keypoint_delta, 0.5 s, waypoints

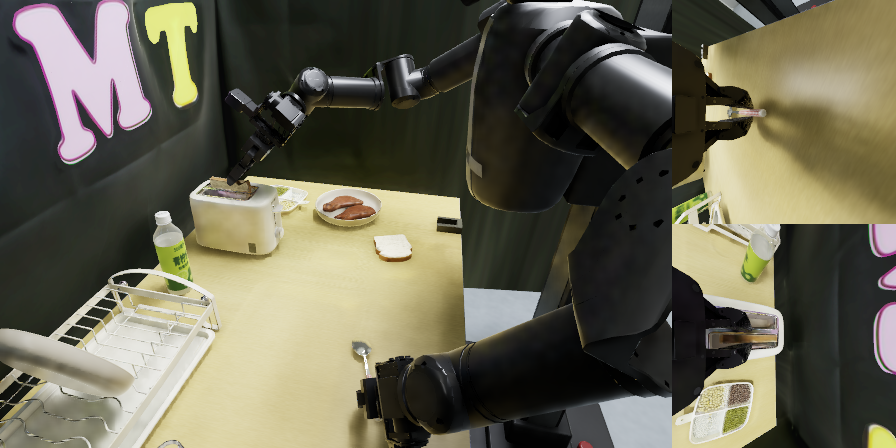R -279 470 996, -63 76 15, 24 0 97, 21. L 69 646 458, -7 82 57, -99 0 -13, 13. Camera 662, 0 52 85, 100 0 0

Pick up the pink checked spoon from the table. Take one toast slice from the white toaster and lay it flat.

R500500503503501505501501496 L500500500514500502487500498
